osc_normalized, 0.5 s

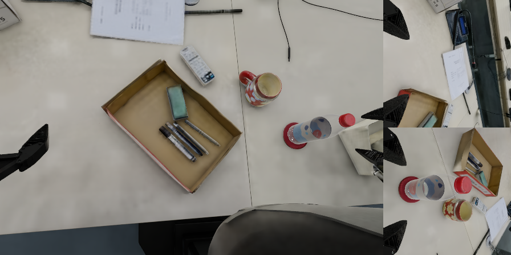R 244 -330 157, 26 68 -69, 93 -37 -2, 92. L 271 454 226, 77 -29 -56, -36 -93 -1, 92. Camera 152 202 706, 19 -15 -97, -3 -99 15

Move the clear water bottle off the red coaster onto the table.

[-0.017, 0.046, 0.022, 0.066, -0.061, 0.053, -1.00, 0.000, 0.000, 0.000, 0.000, 0.000, 0.000, -1.00]
